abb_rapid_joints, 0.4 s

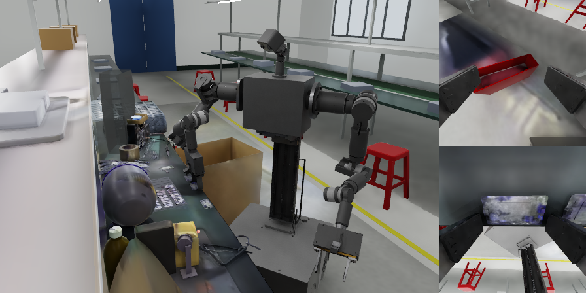R joints 139 -78 39 99 55 -115 -73, 392 -257 16, -7 8 -99, -66 -75 -1, 82. L joints -78 -90 106 -102 21 44 -22, 569 400 -100, 75 1 -66, 0 -100 -1, 86. Torso joints 502. Base. Head -43 49. Camera 1619 535 730, -82 -45 -34, -48 88 0
T_ROB_R: MoveAbsJ [138.6,-78.4,38.9,99.4,55.3,-115.5,-73.1], vmax, fine, tool0;
T_ROB_R: g_MoveTo 81.9;
T_ROB_L: MoveAbsJ [-77.9,-90.2,105.6,-101.7,20.6,43.8,-22.4], vmax, fine, tool0;
T_ROB_L: g_MoveTo 86.0;
Set_torso [501.6];
Set_base [0.0,0.0,0.0];
Set_head [-42.9,48.7];

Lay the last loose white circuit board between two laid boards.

T_ROB_R: MoveAbsJ [140.0,-79.0,40.2,100.4,56.6,-118.0,-70.3], vmax, fine, tool0;
T_ROB_R: g_MoveTo 74.8;
